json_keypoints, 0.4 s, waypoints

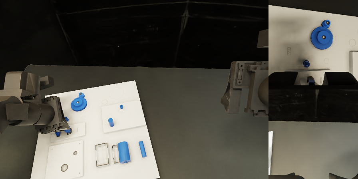R 336 -250 218, 73 -1 -68, -1 -100 0, 73. L 333 237 46, 43 -8 -90, 23 -96 19, 9. Camera 131 -18 539, 59 5 -80, 3 -100 -3
{"right": {"points": [247.6, -248.5, 299.2, 336.1, -203.1, 217.4, 335.1, -296.2, 217.7]}, "left": {"points": [281.8, 246.3, 153.8, 336.3, 222.8, 48.5, 329.7, 250.7, 42.9]}}

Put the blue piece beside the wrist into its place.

{"right": {"points": [247.7, -248.5, 299.1, 336.0, -203.0, 217.3, 335.1, -296.1, 217.4]}, "left": {"points": [282.1, 247.0, 148.3, 333.9, 228.0, 41.3, 329.2, 247.1, 37.5]}}
